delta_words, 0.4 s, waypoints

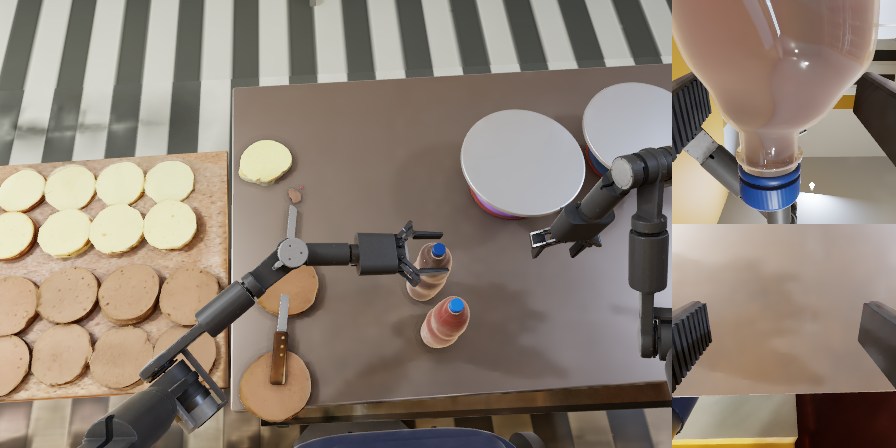R 456 1096 414, -1 100 -4, 100 1 2, 75. L 221 1088 414, 98 18 7, -8 0 100, 73. Camera 1326, -1 91 41, 100 1 0

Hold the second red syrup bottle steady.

R right 0 tipaway 0 L left 1 down 12 near 1 tipaway 0 open 2
